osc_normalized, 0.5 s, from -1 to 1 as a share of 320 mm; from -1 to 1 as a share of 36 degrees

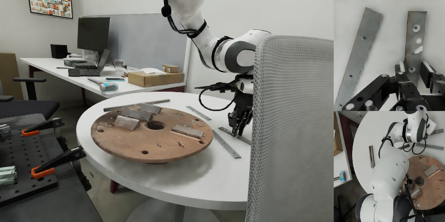R 732 -168 13, 0 1 -100, 100 0 0, 24. Camera 150 -499 298, 57 75 -34, 81 -58 9

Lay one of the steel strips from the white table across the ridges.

[-0.082, 0.031, 0.313, 0.005, 0.000, 0.272, 1.00]
